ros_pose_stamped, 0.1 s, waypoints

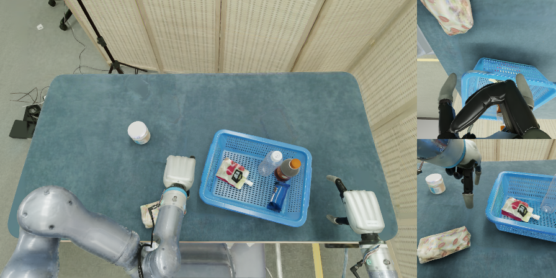R 336 -390 149, 30 58 -76, 92 3 39, 103, tips -41 70 135, -47 164 138, -44 86 82, -52 85 64, -65 83 51. L 378 45 147, -6 -41 -91, 100 -4 -5, 95, tips 33 68 135, 49 153 142, 48 82 96, 54 78 73, 64 80 57. Camera 238 -27 846, 37 2 -93, 3 -100 0
right_pose: {position: {x: 0.3357, y: -0.3900, z: 0.1492}, orientation: {x: -0.609, y: -0.714, z: -0.338, w: 0.077}}
right_gripper: {position: 0.1030}
right_thumb: {thumb_x: -0.0412, thumb_y: 0.0702, thumb_z: 0.1350}
right_index: {index_x: -0.0467, index_y: 0.1637, index_z: 0.1379}
right_middle: {middle_x: -0.0438, middle_y: 0.0864, middle_z: 0.0818}
right_ring: {ring_x: -0.0523, ring_y: 0.0846, ring_z: 0.0637}
right_little: {little_x: -0.0655, little_y: 0.0832, little_z: 0.0512}
left_pose: {position: {x: 0.3784, y: 0.0451, z: 0.1475}, orientation: {x: 0.702, y: 0.680, z: -0.168, w: 0.129}}
left_gripper: {position: 0.0950}
left_thumb: {thumb_x: 0.0330, thumb_y: 0.0684, thumb_z: 0.1349}
left_index: {index_x: 0.0490, index_y: 0.1530, index_z: 0.1418}
left_middle: {middle_x: 0.0483, middle_y: 0.0816, middle_z: 0.0960}
left_ring: {ring_x: 0.0538, ring_y: 0.0780, ring_z: 0.0730}
left_little: {little_x: 0.0643, little_y: 0.0803, little_z: 0.0569}

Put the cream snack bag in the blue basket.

left_pose: {position: {x: 0.3161, y: 0.1131, z: 0.1175}, orientation: {x: 0.627, y: 0.746, z: -0.187, w: 0.129}}
left_gripper: {position: 0.1018}
left_thumb: {thumb_x: 0.0328, thumb_y: 0.0691, thumb_z: 0.1346}
left_index: {index_x: 0.0492, index_y: 0.1522, index_z: 0.1419}
